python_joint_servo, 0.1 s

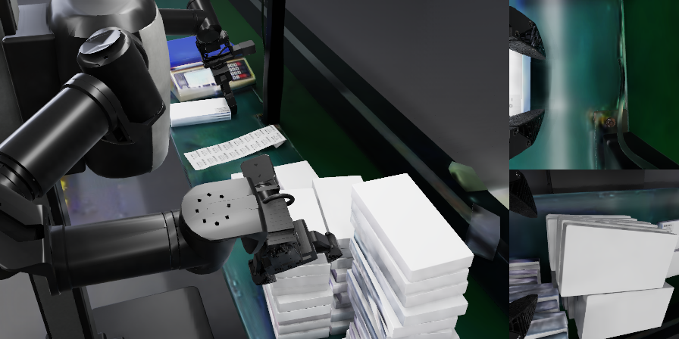R joints 67 -41 -59 -135 -3 -1 66, 248 -386 227, 38 39 -84, 93 -17 34, 92. L joints -17 59 -14 -69 34 62 -28, 394 596 15, 25 -2 -97, -6 -100 0, 63. Camera -41 -1039 926, 25 79 -57, 95 -30 0
right.servo_j([1.162, -0.717, -1.029, -2.353, -0.058, -0.016, 1.148])
right.gripper.move(0.092)
left.servo_j([-0.291, 1.036, -0.246, -1.203, 0.598, 1.080, -0.496])
left.gripper.move(0.063)

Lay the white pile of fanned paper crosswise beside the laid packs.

left.servo_j([-0.190, 1.065, -0.180, -1.267, 0.646, 1.088, -0.461])
left.gripper.move(0.062)
